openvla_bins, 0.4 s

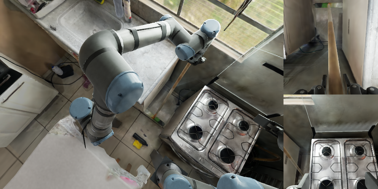R 437 108 469, 30 -13 94, 80 58 -17, 87. L 311 -210 869, 8 21 97, -79 -58 19, 30. Camera 1821, 0 -27 -96

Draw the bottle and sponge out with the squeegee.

128 128 128 128 128 128 254 138 114 133 128 128 128 2
